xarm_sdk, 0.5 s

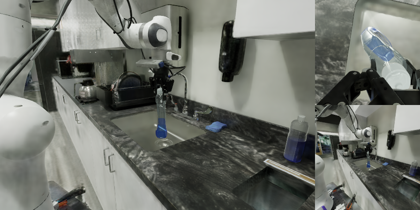R 590 8 212, 0 1 -100, 19 98 1, 45. Camera -101 -449 411, 79 55 -27, 57 -82 0
arm.set_servo_cartesian([589.9, 8.3, 212.0, 179.3, -0.2, 169.2])
arm.set_gripper_position(438)

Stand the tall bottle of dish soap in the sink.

arm.set_servo_cartesian([608.5, 38.2, 102.6, 179.3, 0.1, 168.9])
arm.set_gripper_position(53)
